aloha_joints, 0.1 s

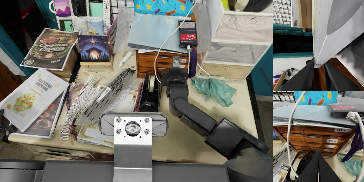R joints -27 23 54 -99 -27 -52 31, 519 -129 179, 94 2 -35, 1 -100 -1, 0. L joints 8 -44 7 22 -44 25 56, 358 661 47, 98 -7 -19, -20 -7 -98, 23. Camera -4 -17 841, 52 5 -85, 3 -100 -4
[0.141, -0.769, 0.130, 0.377, -0.761, 0.439, 0.975, 0.23, -0.463, 0.394, 0.940, -1.727, -0.467, -0.903, 0.533, 0.00]

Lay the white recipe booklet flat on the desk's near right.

[0.114, -0.769, 0.140, 0.392, -0.746, 0.450, 0.969, 0.00, -0.446, 0.548, 0.930, -1.934, -0.453, -0.942, 0.674, 0.00]
